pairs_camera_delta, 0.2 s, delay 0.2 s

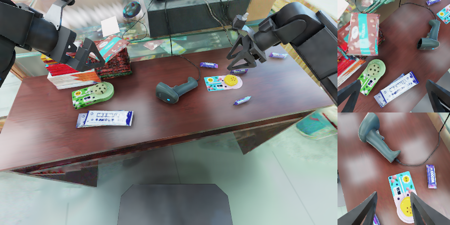R 206 -168 497, -57 34 75, 16 -85 51, 50. L -208 -145 377, 30 1 95, 85 45 -27, 99. Base. Camera 483, 0 -51 -86

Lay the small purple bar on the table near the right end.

R: position x=+0 y=+0 z=+0 rotation rx=+0.0 ry=-0.2 rz=+0.0 grip=-1 | L: position x=+0 y=+0 z=+0 | base forward=+19 left=+5 turn_left=-0.5
